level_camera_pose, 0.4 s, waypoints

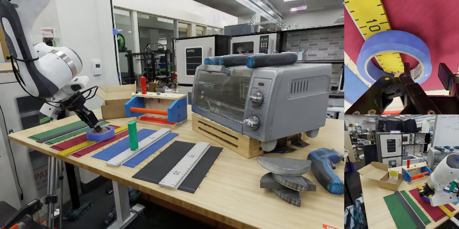R -318 273 817, 34 89 30, -68 1 73, 41. Camera 305, -1 28 96, 100 5 0
R421568454534589530432501573041

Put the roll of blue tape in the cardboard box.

R420569454533589531432500573038
